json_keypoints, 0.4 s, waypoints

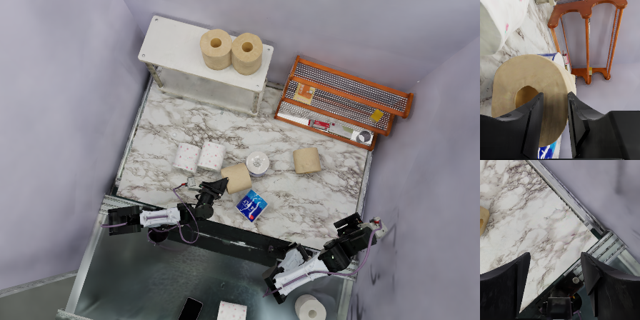R 161 -456 300, 50 -48 -72, -69 -72 0, 67. L 235 60 146, 97 -14 -19, 15 -23 96, 30. Camera 98 -43 1522, 17 4 -98, 25 -97 0
{"right": {"points": [100.7, -399.1, 387.2, 190.7, -424.6, 300.2, 130.4, -487.9, 300.3]}, "left": {"points": [118.1, 76.9, 168.6, 238.5, 54.2, 169.7, 230.9, 65.9, 121.9]}}

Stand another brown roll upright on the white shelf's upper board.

{"right": {"points": [101.3, -398.3, 387.5, 191.2, -424.4, 300.5, 130.6, -487.8, 301.1]}, "left": {"points": [118.7, 74.2, 178.3, 237.4, 55.8, 170.0, 234.8, 58.8, 150.4]}}
